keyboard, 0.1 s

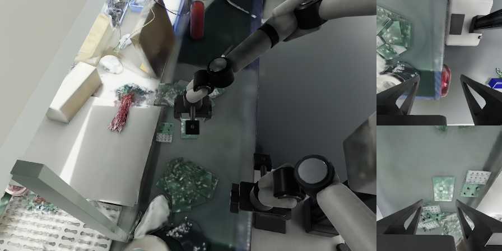R 17 759 473, 1 100 -1, -100 1 2, 73. L 170 682 160, 3 100 -2, 99 -3 -14, 89. Camera 821, 0 86 51, 100 0 0

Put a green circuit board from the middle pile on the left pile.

R> a2 f1 s1 L> x1
